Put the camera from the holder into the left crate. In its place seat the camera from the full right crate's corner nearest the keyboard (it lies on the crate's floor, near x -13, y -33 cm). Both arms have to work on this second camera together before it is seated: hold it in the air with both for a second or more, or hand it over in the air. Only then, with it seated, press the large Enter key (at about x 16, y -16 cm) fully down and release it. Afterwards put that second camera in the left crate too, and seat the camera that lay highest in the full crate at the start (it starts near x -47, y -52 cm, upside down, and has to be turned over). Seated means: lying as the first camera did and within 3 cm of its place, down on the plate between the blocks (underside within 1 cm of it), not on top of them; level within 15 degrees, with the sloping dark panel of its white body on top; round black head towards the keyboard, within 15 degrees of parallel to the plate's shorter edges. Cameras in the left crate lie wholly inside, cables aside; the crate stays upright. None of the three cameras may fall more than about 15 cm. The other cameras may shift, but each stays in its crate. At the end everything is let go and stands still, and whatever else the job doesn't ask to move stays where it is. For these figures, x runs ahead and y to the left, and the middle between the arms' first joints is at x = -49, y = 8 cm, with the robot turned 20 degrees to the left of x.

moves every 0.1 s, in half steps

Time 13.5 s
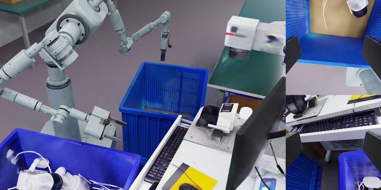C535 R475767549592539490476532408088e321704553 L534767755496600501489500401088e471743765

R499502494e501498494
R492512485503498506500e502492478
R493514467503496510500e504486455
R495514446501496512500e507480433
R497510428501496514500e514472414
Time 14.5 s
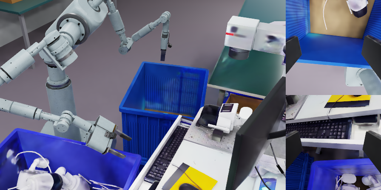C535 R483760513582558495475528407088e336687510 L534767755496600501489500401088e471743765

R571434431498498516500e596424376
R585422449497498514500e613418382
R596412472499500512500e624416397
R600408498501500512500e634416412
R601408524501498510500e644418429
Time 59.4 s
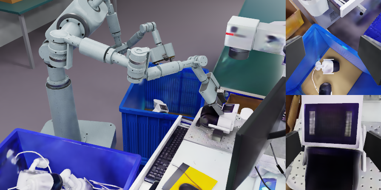C535 R604749578557581491467512406090e492670531 L539752670533581451410511458077e465747753

R505502514496502502500
R508500519490502505500
R508500519485500508500
R508500523484500506500
R510502521484500506500
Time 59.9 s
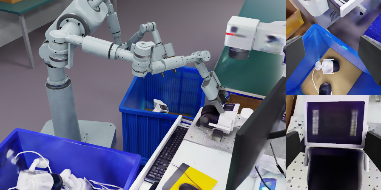C535 R606749581553583481465501406090e496669544 L539752670533581451410511458077e465747753

R506502516492500503500
R501500510
hold
hold
R502500502496502500500
R502502502492504503500
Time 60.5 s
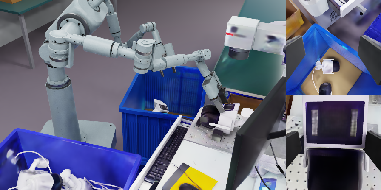C535 R607750582550583475463494407090e498669550 L539752670533581451410511458077e465747753

R502504504490506503500
R504504502488508503500
R506510499494504503500
R508514497
R509514491
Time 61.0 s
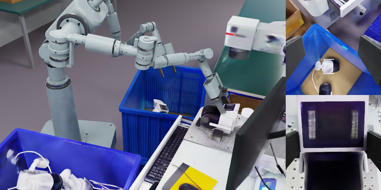C535 R608752580548582468460488409090e499669559 L539752670533581451410511458077e465747753

R507516493
R504510496
R502504500
R500500502502498500471
R500500502502498500471
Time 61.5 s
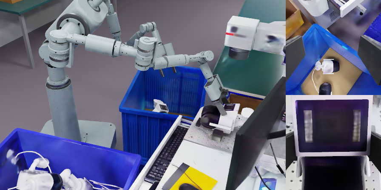C535 R609754579548582469460488409088e499670559 L539752670533581451410511458077e465747753

R500500500500500500473
R500500502500500500473
R495482507500498500473
R489464511
R478452518500496502490
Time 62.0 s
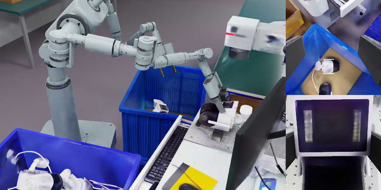C535 R607751582548583470461488408088e499669557 L539752670533581451410511458077e465747753

R468444521498494502490
R449452531498490502490
R432464539498488504490
R418480546501484506490
R411490555500482504490
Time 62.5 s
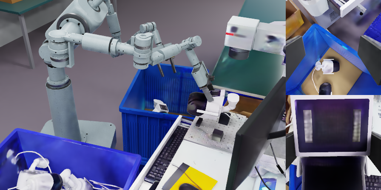C535 R589741594548584475473487404088e497662546 L539752670533581451410511458077e465747753

R407502557502480504490
R405508560504478504490
R403516558506478501490
R403522560508478501490
R405528558510478503490
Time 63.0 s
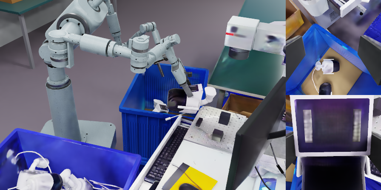C535 R562745610549587490494492401088e495662537 L539752670533581451410511458077e465747753

R407532557510478503490
R407538554510478503490e492510483
R407544555510476503490e492514485
R415554553508474501490
R421564554508474501490
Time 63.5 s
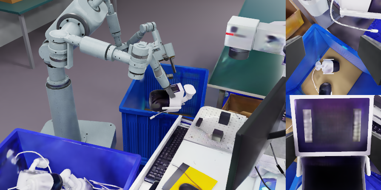C535 R538757626547588510517502401088e493668534 L539752670533581451410511458077e466747752

R433578549506472495490 L516508460500500502494
R442588548503468490490 L532518422499500506494
R454574541501470488490 L528524419499502506500
R463560532499474486490 L521532428
R481530516499486492490 L510518463
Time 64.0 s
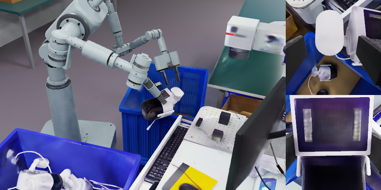C535 R526775636552582523541500409088e491680535 L545759654529582450409508459072e470743744

R492508505 L501504492e508496503
Le507498509
hold
hold
hold
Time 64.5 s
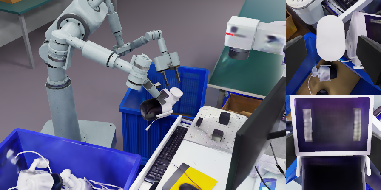C535 R525776636551582524542500409088e491681535 L545759653529582451409508459072e471743744

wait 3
L507514493498498500500
L513530489
L513536489500496500500
L515536486500494498500
L514536482e503500506
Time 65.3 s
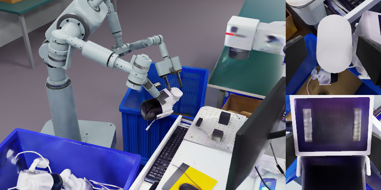C535 R525776636552582524542500409088e491681535 L549767650532581450411508456072e469744743

L512536481e511496507
L512536481
L512536481
L507522487500500500460
L502506496500500500460
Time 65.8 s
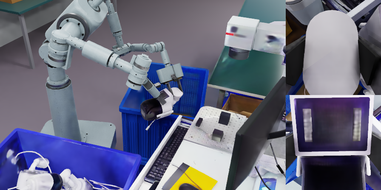C535 R526776636552582524542500409088e491681535 L551775645532581451411508456059e470743743

L500502500500500500473e509496509
L502502500500500500473e511496511
L502502500500500500473
hold
hold
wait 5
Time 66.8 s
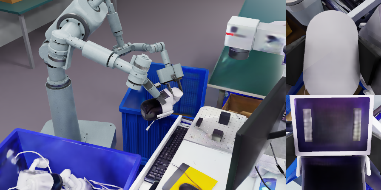C535 R526776636552582524541500409088e491681535 L552775645532581450411508456058e471743744

R498500498500500500514
hold
R498498500
hold
R492488497
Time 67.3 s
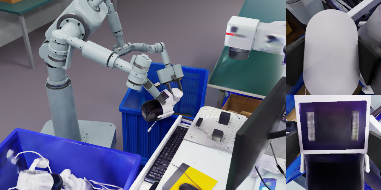C535 R525775636552582524542500409090e491681535 L552776646532581451411508456058e471743744

R485478493
R479464490
R473456487
R446482459506492503500 L503506534502496504490
R421510432511484509500 L505512568505490508490
